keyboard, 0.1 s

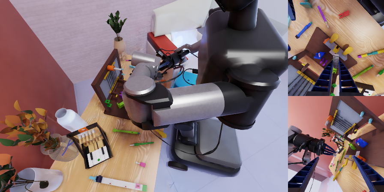R 65 599 617, -78 -4 -63, -37 84 40, 102. L -14 618 470, -7 98 18, 45 19 -87, 14. Camera 796, -1 83 56, 100 1 0

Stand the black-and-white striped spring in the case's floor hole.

R> a3 f2 s15 k4 L> x14
